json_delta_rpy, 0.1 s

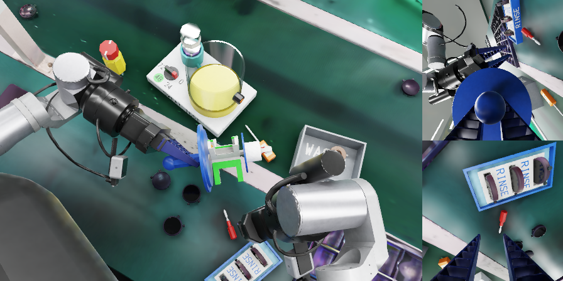R 311 -52 71, -18 13 -97, -94 27 21, 38. L 293 101 142, 24 -96 -13, 29 20 -94, 22. Camera 188 -68 869, 21 24 -95, 75 -66 0

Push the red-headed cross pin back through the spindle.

{"right": {"position": {"x": -5.1, "y": 0.1, "z": -1.9}, "rotation": {"roll": -0.6, "pitch": 0.7, "yaw": -2.5}, "grip": 0.36}, "left": {"grip": 0.00}}
